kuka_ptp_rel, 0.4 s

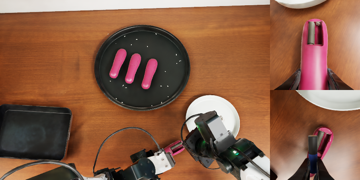R joints 32 61 30 -36 -11 80, 179 -100 86, 24 37 -90, -66 -62 -43, 9. L joints -65 89 10 38 -11 7, 149 -17 30, 47 -61 -64, -86 -46 -19, 31. Camera 29 37 925, 37 3 -93, 0 -100 -3

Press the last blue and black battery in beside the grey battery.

R: PTP_REL {A1 2.29, A2 3.94, A3 -2.59, A4 5.45, A5 -0.33, A6 10.04}
R: GRIP(0.0)
L: PTP_REL {A1 -0.09, A2 0.00, A3 0.03, A4 -0.04, A5 0.02, A6 -0.08}
L: GRIP(17.6)
